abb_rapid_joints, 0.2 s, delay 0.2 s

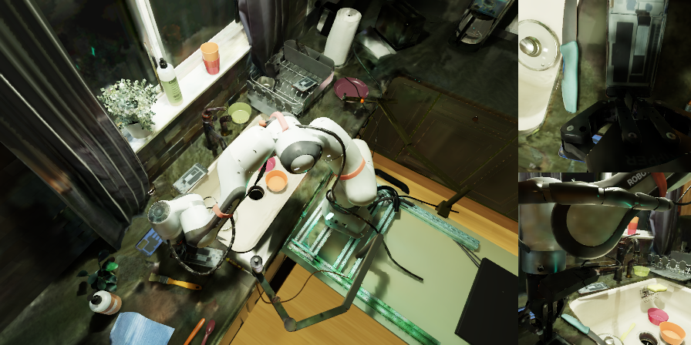R joints 36 38 22 -96 -18 131 38, 557 -393 21, 1 0 -100, 89 45 1, 13. Camera 652 64 1182, -41 -32 -85, -62 79 0
MoveAbsJ [36.1,38.4,21.5,-95.7,-17.7,131.4,37.6], vmax, fine, tool0;
g_MoveTo 12.6;

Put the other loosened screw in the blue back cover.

MoveAbsJ [36.4,38.4,21.4,-95.6,-17.8,131.0,37.8], vmax, fine, tool0;
g_MoveTo 12.9;
